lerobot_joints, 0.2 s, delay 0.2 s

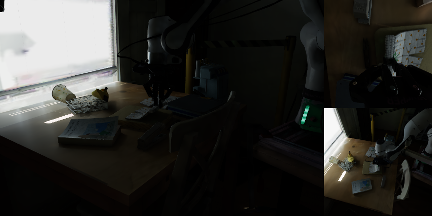R joints 60 30 -16 -112 13 141 102, 436 440 87, 0 2 -100, 90 43 1, 19. Camera -438 1104 449, 75 -58 -33, -62 -79 0
{"j1.pos": 60.1, "j2.pos": 30.1, "j3.pos": -15.6, "j4.pos": -112.2, "j5.pos": 13.0, "j6.pos": 141.2, "j7.pos": 101.6, "grip.pos": 21}

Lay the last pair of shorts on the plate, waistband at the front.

{"j1.pos": 59.8, "j2.pos": 27.1, "j3.pos": -19.4, "j4.pos": -99.9, "j5.pos": 10.1, "j6.pos": 124.6, "j7.pos": 105.2, "grip.pos": 0}
